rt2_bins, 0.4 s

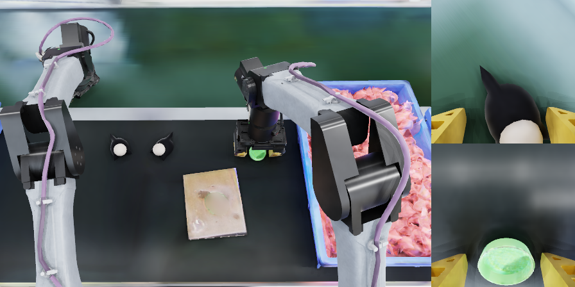R 392 -95 13, -1 0 -100, 1 -100 0, 54. L 601 395 -9, 35 49 -80, 80 -61 -2, 61. Camera -2 -2 702, 52 0 -86, 0 -100 0

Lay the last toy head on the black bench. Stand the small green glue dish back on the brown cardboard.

0 128 129 128 128 128 128 136 128 128 128 129 128 127 117
